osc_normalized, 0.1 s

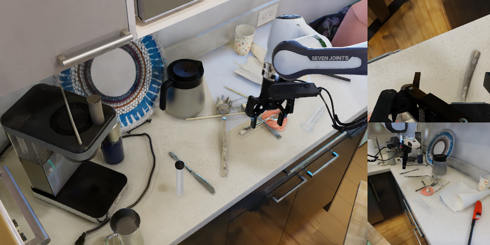R 492 -71 167, -6 29 -96, 73 66 15, 87. Camera 319 825 1100, 31 -61 -72, -89 -46 0

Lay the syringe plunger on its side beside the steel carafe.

[0.034, 0.040, -0.011, 0.034, 0.020, -0.041, -0.99]
